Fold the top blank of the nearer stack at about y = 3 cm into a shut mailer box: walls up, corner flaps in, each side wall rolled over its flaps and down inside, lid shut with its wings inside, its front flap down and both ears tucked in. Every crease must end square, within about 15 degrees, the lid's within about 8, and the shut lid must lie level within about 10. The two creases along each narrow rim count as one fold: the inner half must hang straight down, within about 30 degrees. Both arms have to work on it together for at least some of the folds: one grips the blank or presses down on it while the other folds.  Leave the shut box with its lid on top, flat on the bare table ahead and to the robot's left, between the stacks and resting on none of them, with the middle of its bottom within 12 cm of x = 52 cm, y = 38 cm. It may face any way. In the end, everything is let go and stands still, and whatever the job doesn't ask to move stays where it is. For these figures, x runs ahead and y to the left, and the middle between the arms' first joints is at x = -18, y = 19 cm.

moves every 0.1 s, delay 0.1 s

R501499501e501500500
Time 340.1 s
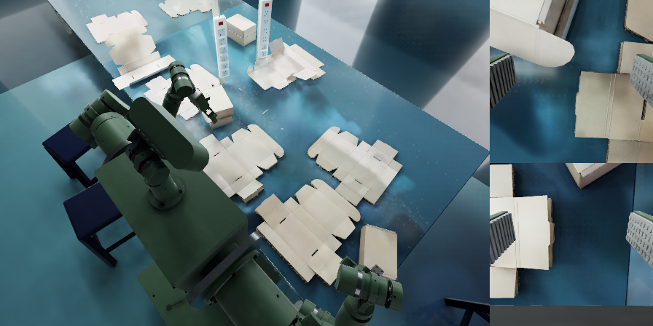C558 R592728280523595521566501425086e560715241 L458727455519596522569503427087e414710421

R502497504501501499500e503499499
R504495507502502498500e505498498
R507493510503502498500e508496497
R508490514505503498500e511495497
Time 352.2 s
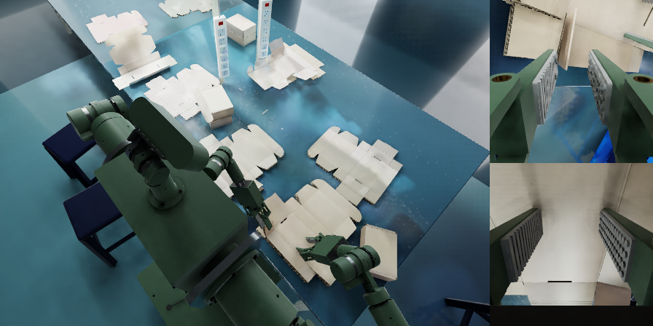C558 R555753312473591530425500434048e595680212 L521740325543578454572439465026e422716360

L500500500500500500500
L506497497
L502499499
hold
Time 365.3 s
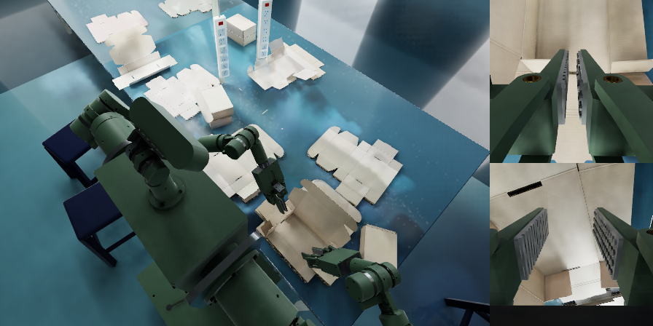C558 R557743301470589534409483463039e593673198 L537733339537582456424500435007e445704393

R503499481493530513495 L508507486502500503520
R503500480493529513495 L515516477504500504520e517488476
R503500480493529513494 L516518475505500504528e516487474
R503499480493530513500 L515518474504501504517
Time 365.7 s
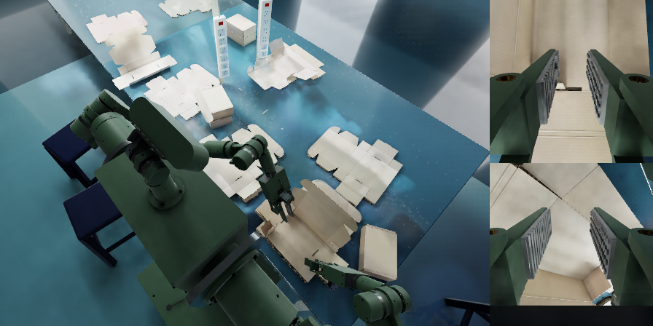C558 R558742293468586539408462510033e587667184 L541737332533586461424500435026e450700387

R503499480493529513500 L512520481502500502516
R503500480493529513500 L509524486500500500508
R503500480493530513495 L507524488500500500508
R503500480493529513495 L506521490500500500505
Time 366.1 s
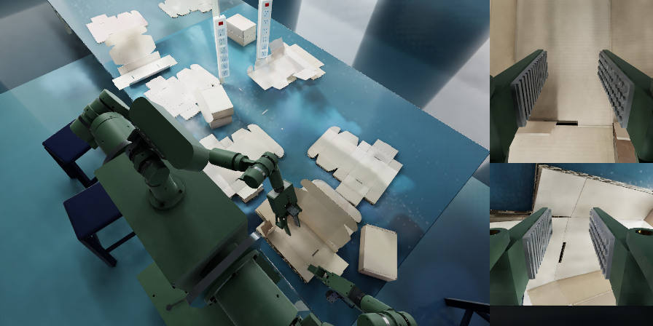C558 R559741285470584545433448553031e579656172 L546746324532587463424500435043e454697381

R503500481494526512500 L503516494
R502500484495522510500 L501512498
R501511491496511505500 L501507500e498502491
R500521497 L500502500e498502491
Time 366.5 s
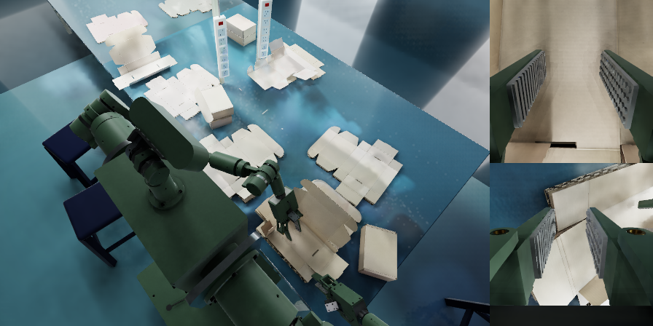C558 R560742279474583549464444575026e574644166 L548752322532587463424500435045e453697380

R499513500
R499503499
hold
hold
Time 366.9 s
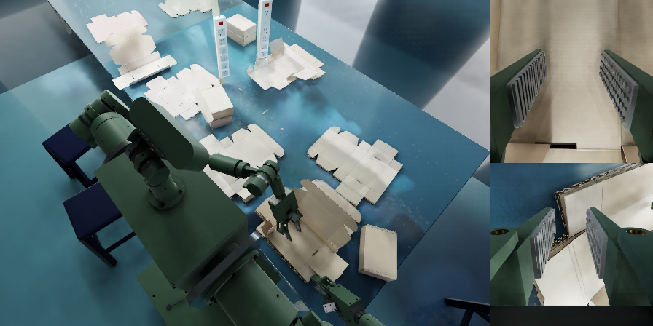C558 R560746278473583548465445576026e575645167 L548753321532587463424500435045e452698378

hold
L500501500
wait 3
L500503500
L500504500
hold
L499501500
L499500500
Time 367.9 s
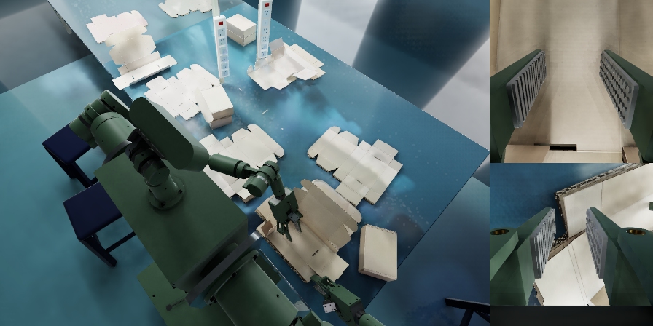C558 R560746278473583548465445576026e575646167 L548753321532587463424500435045e452698378

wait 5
R496508502
R492515504
R492513503
R494510503
R495506503
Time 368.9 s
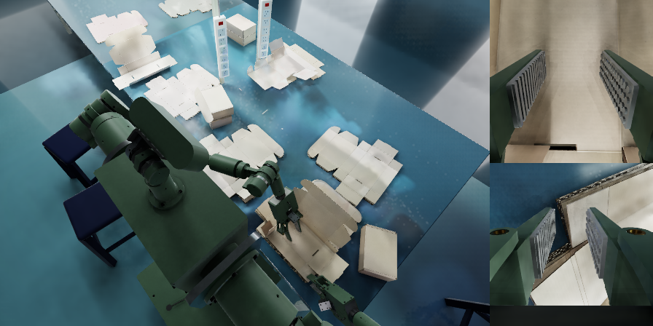C558 R558751279474583548465445576026e576649168 L548753321532587463424500435045e452698378

R495502503
R495499504
R495499505
R497494505
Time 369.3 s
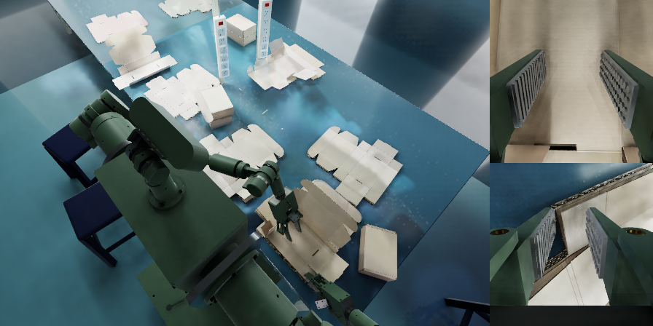C558 R556752281474583548465445576026e577651169 L548753321532587463424500435045e452698378

R499489504
R500487504501501500500
R501487505502501501500
R500488506502500502500
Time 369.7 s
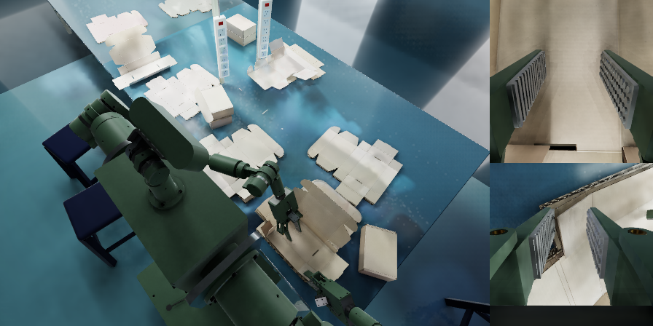C558 R555748282473583549466444576027e577650169 L548753321532587463424500435045e452698378

R499488507503500503500
R498488509504500503500 L500500500
R498489509503501503500
R496490510503501503500
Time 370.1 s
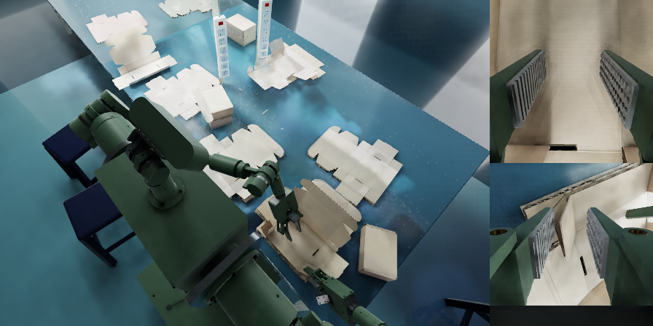C558 R554743285469580552469440574027e576650168 L548753322532587463424500435046e452698378

R495491510504500503500
R494494511504500504500
R493497511504500504500
R497498507
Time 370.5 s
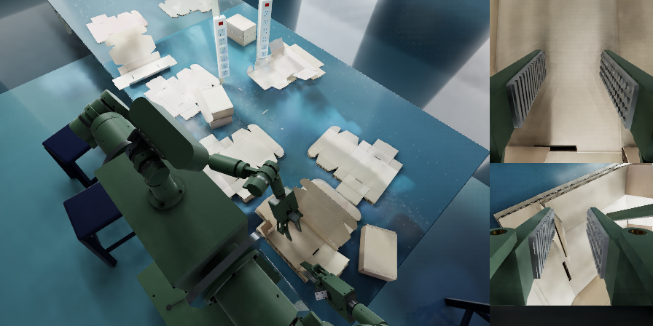C558 R551740289465575556473434571027e577651169 L548753322532587463424500435046e452698378

hold
R505491493
R509482486
R507489491 L499500500
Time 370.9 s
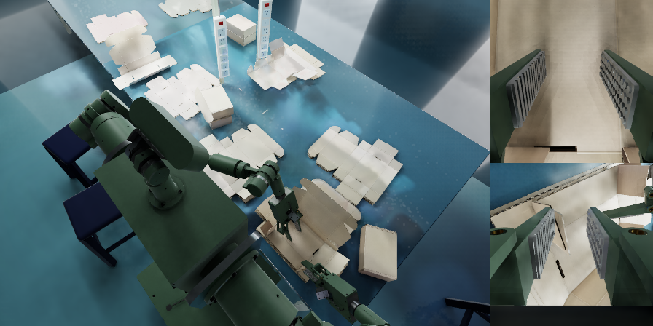C558 R552737288464573558474433569027e576649168 L548753322532587463424500435046e452698378

R503497498
hold
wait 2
R498500498501487493495
R497500496502473486495
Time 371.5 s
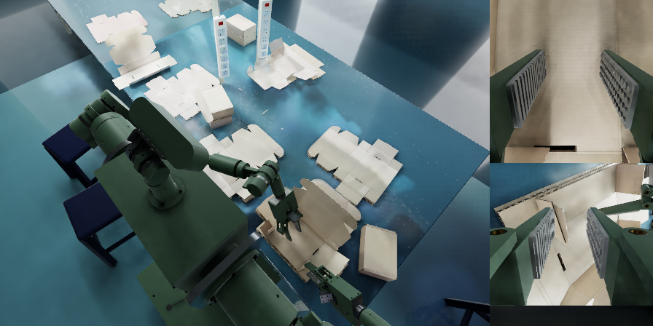C558 R553735286464574556469434568027e575647167 L548753322532587463424500435046e452698378

R498499499504470484493
R497498500504471484500
R496499499503471485494
R497499498504469484500
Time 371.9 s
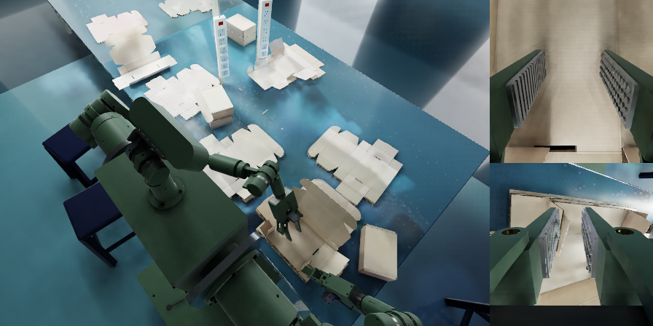C558 R551736284460582541429444542018e581658174 L548753322532587463424500435046e452698378

R497499498504469484494
R496499498503470484500
R496499498503470485495
R497499498504469484500
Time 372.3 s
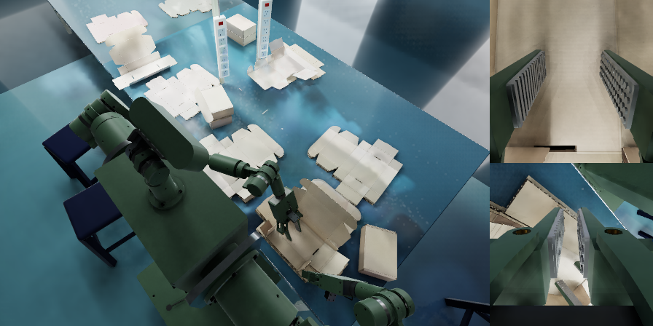C558 R550736283465590527407464500011e588667186 L548753322532587463424500435046e452698378

R497499499504470484500
R496499498503470485500
R497499498503470484500e509516535
R497499498503470484500e506518535
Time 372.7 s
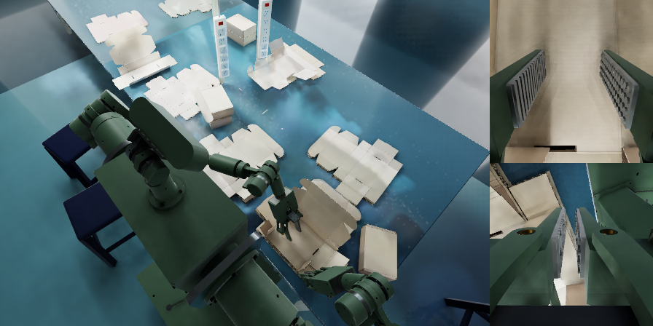C558 R549736281478596517412488455008e594671199 L548753322532587463424500435046e452698378

R495500500502480491492
R498500501501492497492
R498504503
R497508507e494517509
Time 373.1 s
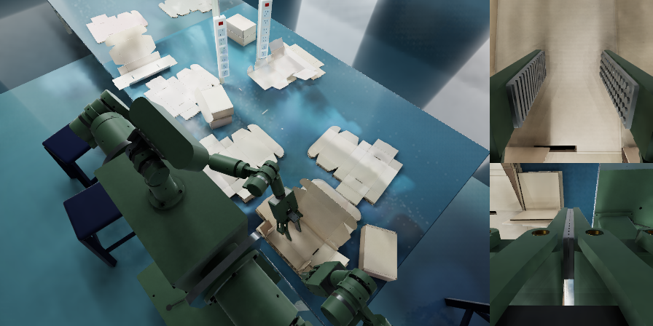C558 R548736281486598515424499435000e595676208 L548753322532587463424500435046e452698378

R497510508e493519510
R495511509
R501506510
R507500510
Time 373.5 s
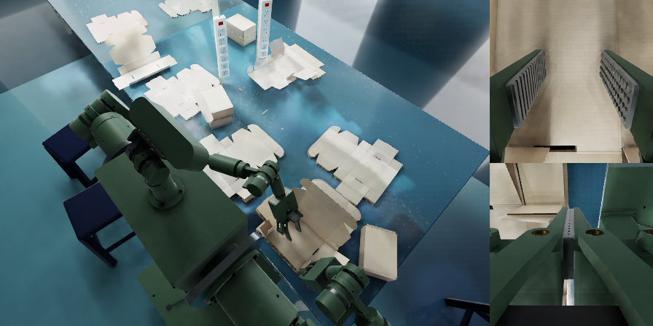C558 R547740285486598515425499434000e594681212 L548753322532587463424500435046e452698378

R510496511499500499500
R511494512498500497500
R511494513498500497500e501506525
R511495513498500498500e498508522
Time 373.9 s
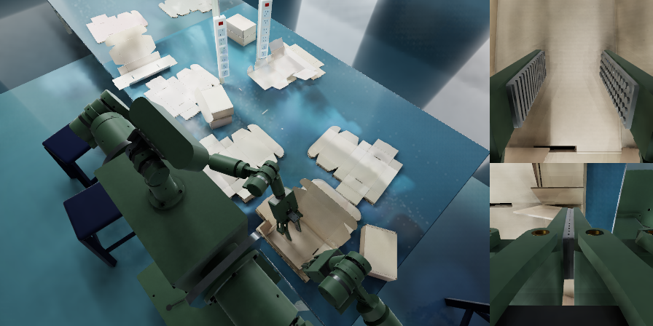C558 R552738289489599513424500434000e596680219 L548753322532587463424500435046e452698378

R510497513
R511498513498500498500
R512500513497500498500e498505520
R512502513498500498500e496508517
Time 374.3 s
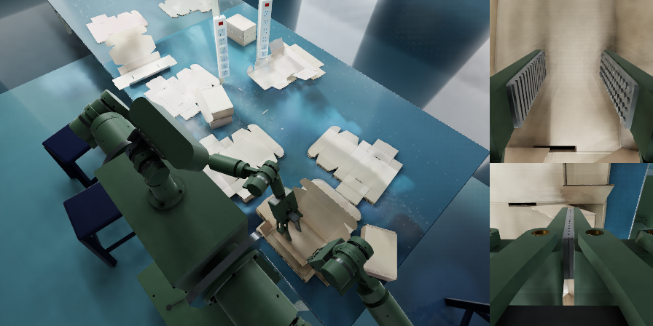C558 R557737295491599509424500435000e596682227 L548753322532587463424500435046e452698378

R510505512
R510506511
R510508510
R510510509e495508504
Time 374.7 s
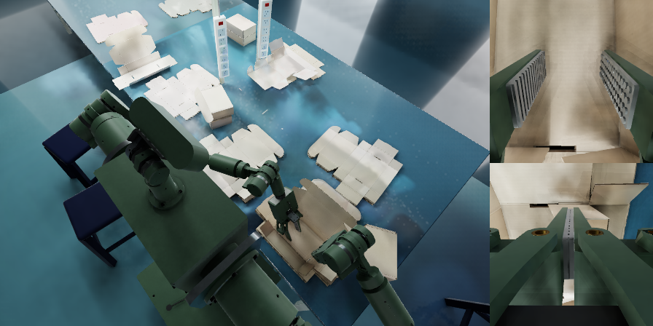C558 R562739300493599508424500435000e595684231 L548753322532587463424500435046e452698378

R506506505e495508504
hold
R500488499
R501476498 L500501500
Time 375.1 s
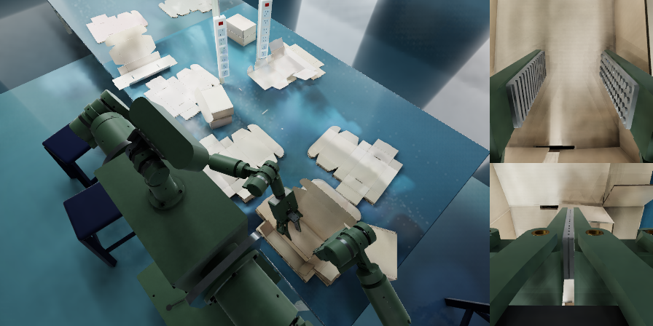C558 R564740302493599508424500435000e594685232 L548753322532587463424500435046e452698378

R502484500
R501497501
Re498503503
Re498503503
